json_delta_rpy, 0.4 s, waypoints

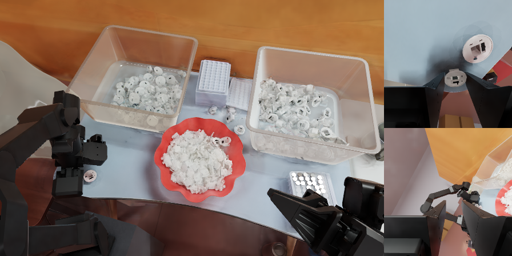R 135 -12 292, 26 96 12, 49 -3 -87, 24. L 154 450 23, -16 26 -95, -90 -44 3, 30. Camera 27 82 636, 48 13 -87, 26 -97 -1

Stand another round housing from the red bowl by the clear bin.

{"right": {"position": {"x": 0.0, "y": 0.0, "z": 0.1}, "rotation": {"roll": -0.1, "pitch": 0.0, "yaw": 0.0}, "grip": 0.29}, "left": {"position": {"x": 0.3, "y": 0.2, "z": -0.6}, "rotation": {"roll": 0.1, "pitch": -0.1, "yaw": 0.1}, "grip": 0.47}}
